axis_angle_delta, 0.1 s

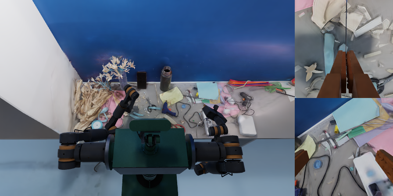R 361 -430 141, 80 0 -60, -30 -87 -40, 72. L 401 134 73, 0 -1 -100, 95 -33 0, 1. Camera -186 5 1266, 49 1 -87, 0 -100 -1

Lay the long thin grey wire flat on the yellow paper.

right position: 0.0 0.0 0.0
left position: -0.4 -0.5 -0.1; rotation: 0.14 -0.03 0.99 3.5; gripper: 0.0
